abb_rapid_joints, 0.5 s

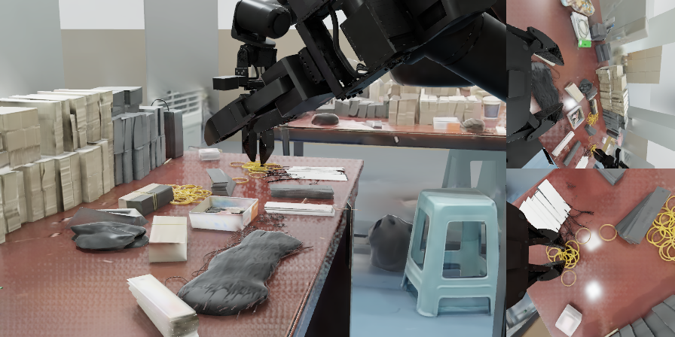R joints -74 -51 92 -101 -59 73 14, 400 -278 26, 0 0 -100, 84 -55 0, 30. L joints 32 7 59 -140 1 44 -78, 270 429 208, 75 -36 -56, -41 -91 3, 92. Camera 46 1201 354, 23 -95 -23, -97 -24 0
T_ROB_R: MoveAbsJ [-74.1,-50.7,92.3,-101.1,-58.7,72.9,14.4], vmax, fine, tool0;
T_ROB_R: g_MoveTo 29.6;
T_ROB_L: MoveAbsJ [32.2,7.2,59.4,-139.7,1.5,44.1,-78.0], vmax, fine, tool0;
T_ROB_L: g_MoveTo 92.4;

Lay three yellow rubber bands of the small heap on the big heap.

T_ROB_R: MoveAbsJ [-73.9,-50.3,92.8,-100.3,-58.2,72.5,15.0], vmax, fine, tool0;
T_ROB_R: g_MoveTo 13.4;
